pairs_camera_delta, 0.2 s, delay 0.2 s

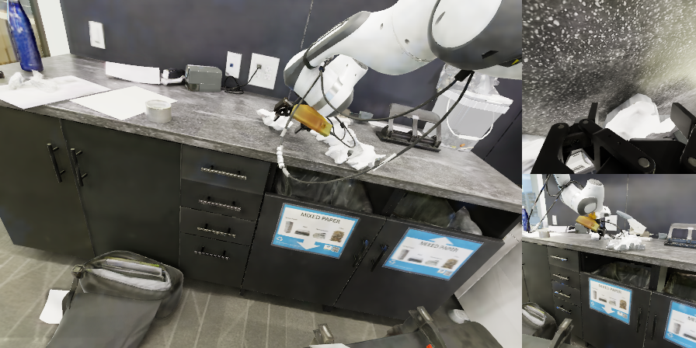R 87 -175 920, -46 34 82, -85 -41 -31, 88. Camera 372, 18 -82 -54

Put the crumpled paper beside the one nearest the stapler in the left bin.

position x=-9 y=-2 z=+24 rotation rx=+2.0 ry=+0.5 rz=+0.8
